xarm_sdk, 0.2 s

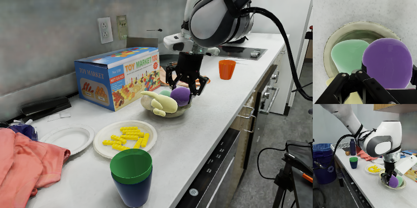R 561 -161 54, 20 -3 -98, -97 13 -20, 61. Camera 377 459 361, 37 -81 -45, -92 -39 -4
arm.set_servo_cartesian([561.3, -161.2, 54.2, -168.3, 0.1, -97.8])
arm.set_gripper_position(589)

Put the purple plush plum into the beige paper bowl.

arm.set_servo_cartesian([560.0, -160.6, 55.4, -168.3, 0.1, -97.8])
arm.set_gripper_position(206)
